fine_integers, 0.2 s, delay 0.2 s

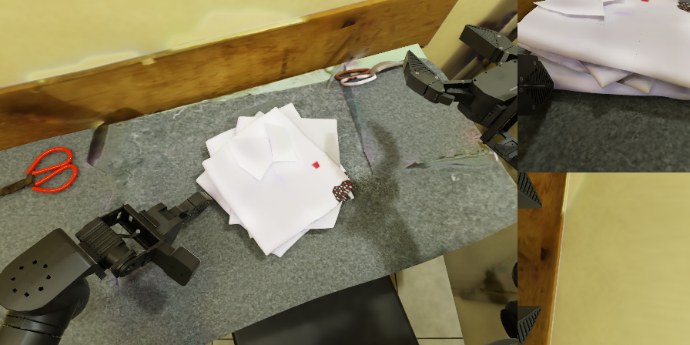R 481 -237 280, 96 13 -25, 14 -99 3, 108. L 390 217 29, 40 -58 -71, -40 59 -71, 0. Camera 204 146 718, 29 -9 -95, -29 -96 0
48067,-23704,27954,-24206,-2002,-18825,10780,39018,21703,2864,-8007,25904,-10688,0

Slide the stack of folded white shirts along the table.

48067,-23704,27954,-24206,-2002,-18825,10780,39149,21644,3000,-7996,25860,-10733,3200
